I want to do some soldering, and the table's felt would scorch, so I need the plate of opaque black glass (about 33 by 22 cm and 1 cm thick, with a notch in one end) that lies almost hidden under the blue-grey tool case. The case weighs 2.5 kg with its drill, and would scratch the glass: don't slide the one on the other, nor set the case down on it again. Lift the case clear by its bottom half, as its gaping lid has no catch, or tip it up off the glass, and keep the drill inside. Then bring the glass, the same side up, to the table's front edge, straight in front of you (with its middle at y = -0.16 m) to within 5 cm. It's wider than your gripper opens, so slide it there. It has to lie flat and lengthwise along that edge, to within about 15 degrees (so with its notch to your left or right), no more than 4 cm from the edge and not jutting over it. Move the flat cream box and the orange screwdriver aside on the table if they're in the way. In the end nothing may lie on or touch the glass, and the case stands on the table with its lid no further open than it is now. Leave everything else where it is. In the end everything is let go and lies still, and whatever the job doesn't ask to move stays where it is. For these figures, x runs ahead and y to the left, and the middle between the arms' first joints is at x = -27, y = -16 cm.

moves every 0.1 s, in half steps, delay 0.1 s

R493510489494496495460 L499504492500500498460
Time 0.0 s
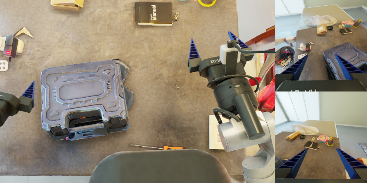C580 R549696324481530593598499521097e579684196 L418696295520558579597499476097e403668177

R484520478489492489460 L498510484498500498460
R473530465486486484461 L493516473496498496460
R468538456482482480480 L491518469496498496470
R467542452480482480492 L487522467496498496482
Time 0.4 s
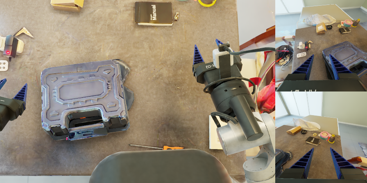C580 R545702318477541588595491529052e582683196 L417698291521559578597497476047e405667173

R465538452480482480500 L489520467496498496493
R467536452482480478500 L489520467496498496500
R469534455482480480500 L491520467496498496500
R471536451480482480500 L490522465497498494500
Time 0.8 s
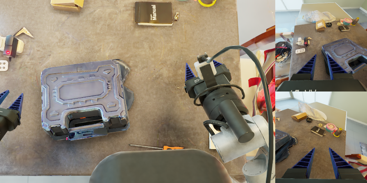C580 R539710308474557577588482543051e585682198 L416702284523560577597493477040e408664167

R471534451480482478500 L489520467497498494500
R473534449480480478500 L487522467496498496500
R473532449480480480500 L491522467496498496500
R475532447480480480500 L491524467497496494500
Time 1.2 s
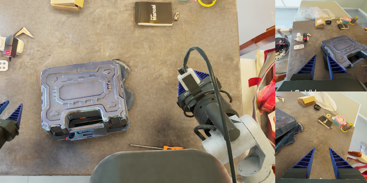C580 R534718297474573564578477558051e586682203 L415706278525560576597489478040e411661162

R478532445480480478500 L491524469497498494500
R482532444480480476500 L491526469496498496500
R480530444480480478500 L493526469494498495500
R482528444478480478500 L497528470495498493500
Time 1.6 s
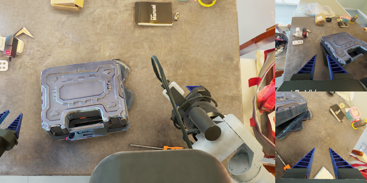C580 R530725285480585549565474572051e585684210 L413711272526561575596484479040e414659158

R484528444478480478500 L497530472497498494500
R486526444480480478500 L499532472495498491500
R490526443480480478500 L501532474495498491500
R492522443478480478500e530468618 L502534476495498493500
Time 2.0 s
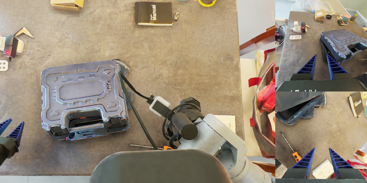C580 R528730273489594532550477584051e583683222 L413716267529562573596479480040e416658156

R492520445478480476500e554424697 L504536478495498493500
R507518454483476470500 L506536481495498491500
R503516454483474474500 L506538483495498491500
R501514450480476476500 L508536485497500492500
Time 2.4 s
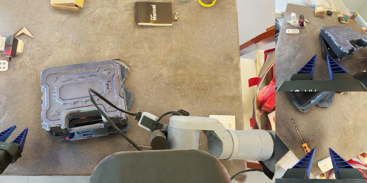C580 R526735259503599513532486594051e583672250 L414725262531562572595473482040e418660156

R503512456482480476500e447460583 L507534487497500492500
R502508476490488485500e462470556 L505522492
R502506482491490487500 L505518494498498496500
R500506476489490487500 L505518492
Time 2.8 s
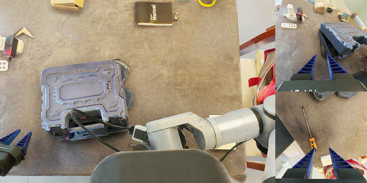C580 R527736253512599506523492597051e576667261 L415729261533562571594470483040e419661157

R499506476489490489500e465486527 L505518492496500496500
R502504482493492489500e471480529 L505516494
R503502492497494494500 L504510498
R501502490496496496500 L504508498
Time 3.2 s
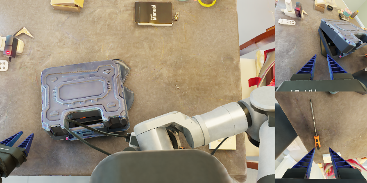C580 R526737249519598501517496599051e570665265 L415732259534563570593468484040e419662157

R501504490496496496500e479478524 L502508498500500498500
R501502490497496494500e475470530 L502508496
R502502496499496494500 L502508496
R501504490496496496500 L504506498498500498500
